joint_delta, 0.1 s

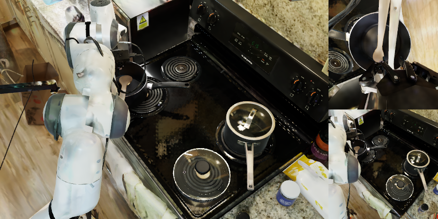R joints 28 34 19 -77 -12 111 -5, 536 483 114, -1 0 -100, -81 59 0, 52. Camera -61 -396 1181, 45 43 -78, 69 -72 0

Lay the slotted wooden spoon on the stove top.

R500497498496500502500501
